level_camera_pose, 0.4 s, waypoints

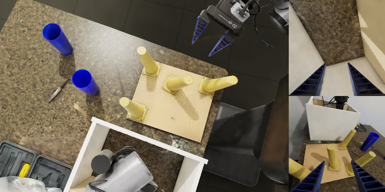R 177 637 279, -56 36 -75, -83 -23 50, 64. L -72 737 -61, -4 100 4, -62 0 -79, 53. Camera 852, 0 98 20, 100 0 0
R544659320444536425417477550064 L482684235496600504438500421053

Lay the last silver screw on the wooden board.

L482705236500600501414500448058
